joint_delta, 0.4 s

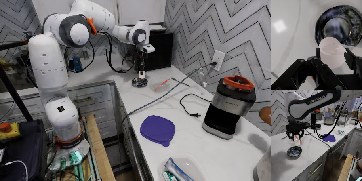R joints 15 7 8 -107 -1 114 54, 550 227 131, -3 0 -100, 52 85 -2, 48. Camera 120 -563 592, 35 74 -57, 90 -44 -2

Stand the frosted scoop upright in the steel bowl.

R525554511469479595557488
